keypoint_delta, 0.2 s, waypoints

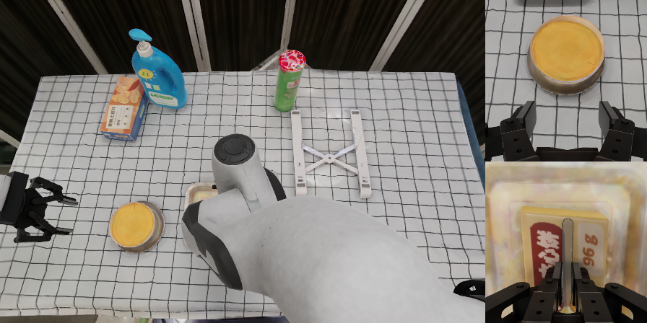R -22 788 181, 0 100 -10, 0 -10 -99, 8. L -410 685 150, 50 87 0, 0 0 -100, 55. Camera 839, -2 92 38, 100 2 0

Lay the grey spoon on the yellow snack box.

R501500499499502526500497475 L500500500500500496500500505
